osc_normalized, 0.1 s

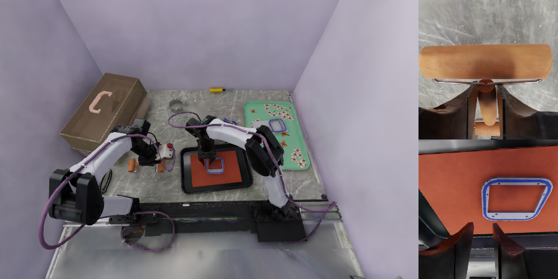R 228 -5 52, -2 -1 -100, 4 -100 1, 27. L 215 237 93, 0 -36 -93, -100 -3 1, 23. Camera -120 9 862, 50 -3 -86, -2 -100 2

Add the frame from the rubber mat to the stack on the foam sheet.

[0.002, 0.000, -0.037, 0.000, 0.000, 0.000, 0.39, 0.000, 0.000, 0.000, 0.000, 0.000, 0.000, 1.00]
